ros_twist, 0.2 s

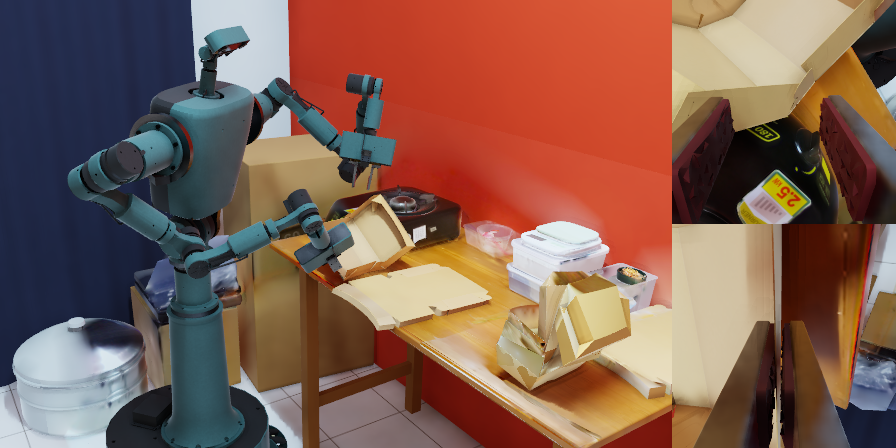R 317 115 58, -9 74 -66, -72 -51 -47, 1. L 340 291 233, -9 -26 -96, -95 -26 15, 35. Camera 962 -1614 843, -32 88 -34, 94 34 0

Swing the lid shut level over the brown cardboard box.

right_twist: {linear: {x: 0.000, y: 0.000, z: 0.000}, angular: {x: 0.00, y: 0.00, z: 0.00}}
right_gripper: {position: 0.000}
left_twist: {linear: {x: -0.037, y: 0.046, z: -0.013}, angular: {x: -0.16, y: 0.10, z: 0.10}}
left_gripper: {position: 0.034}
